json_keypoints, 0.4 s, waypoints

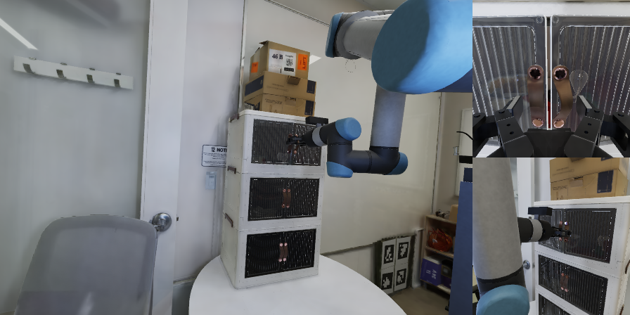R 662 -100 686, 99 -4 -14, -4 -100 0, 67. Camera -68 461 628, 94 -35 -3, -35 -94 6
{"arm": {"points": [543.0, -95.4, 702.6, 663.5, -56.8, 685.8, 659.9, -143.7, 685.8]}}

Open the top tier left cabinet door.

{"arm": {"points": [534.0, -92.8, 701.1, 654.6, -54.5, 684.1, 650.8, -141.3, 683.9]}}
